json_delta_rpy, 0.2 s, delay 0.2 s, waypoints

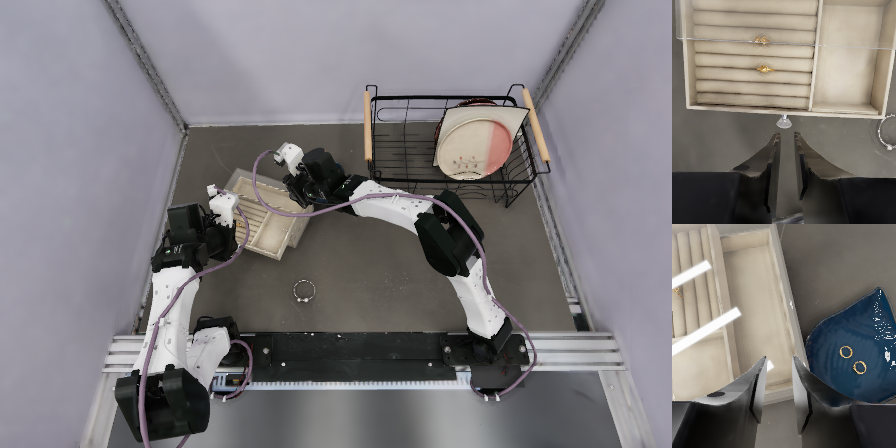R 393 158 123, 48 71 -51, 83 -56 1, 26. L 235 303 133, 65 -21 -73, -31 -95 0, 15. Camera -160 18 946, 48 3 -88, 0 -100 -3

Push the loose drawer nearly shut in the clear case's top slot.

{"right": {"position": {"x": -3.2, "y": -3.2, "z": -9.7}, "rotation": {"roll": -1.5, "pitch": 1.4, "yaw": 0.5}}, "left": {"position": {"x": -13.1, "y": 8.3, "z": -49.9}, "rotation": {"roll": -0.4, "pitch": -1.1, "yaw": -3.6}}}
